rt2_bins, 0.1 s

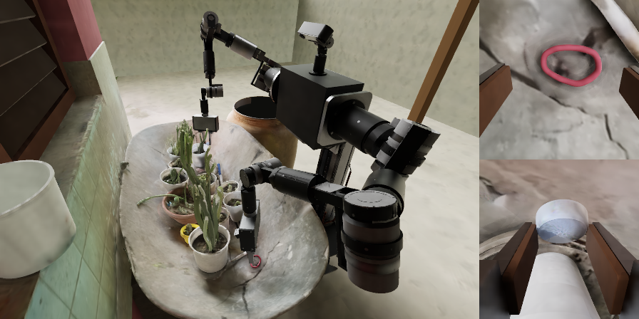R 396 -388 83, 3 13 -99, -82 57 5, 28. L 426 380 89, -3 14 -99, -50 -86 -10, 62. Camera 630 815 791, -28 -78 -56, -94 34 0

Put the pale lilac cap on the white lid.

0 120 138 143 118 126 139 170 128 128 128 128 128 128 39
